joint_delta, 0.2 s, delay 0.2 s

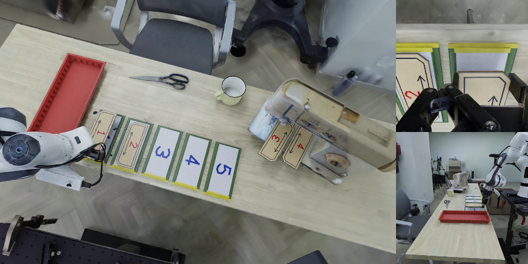R joints 62 40 -31 -135 104 171 -61, 450 115 52, 25 -2 -97, 5 100 -1, 68. Camera 302 -248 910, 34 1 -94, 21 -98 6

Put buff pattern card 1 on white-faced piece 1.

R487552510534527477486460
